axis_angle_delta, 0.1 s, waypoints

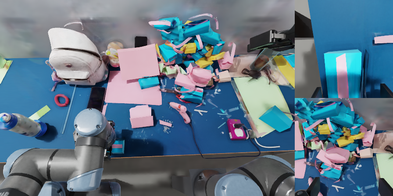R 372 -340 426, 49 0 -87, 0 -100 0, 88. L 196 137 47, 0 0 -100, 100 -7 0, 87. Camera 69 5 743, 44 -4 -90, -4 -100 3

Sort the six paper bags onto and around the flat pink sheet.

left position: 0.0 0.0 2.7; rotation: 0.05 -0.77 0.63 0.3
